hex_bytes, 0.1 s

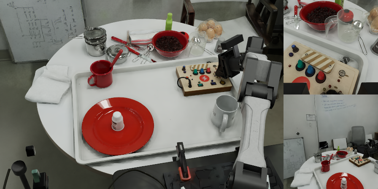R 318 900 967, -51 55 66, 80 1 60, 23. Camera 947, 0 73 69, 100 0 0

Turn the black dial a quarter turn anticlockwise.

800800800800800800D1B
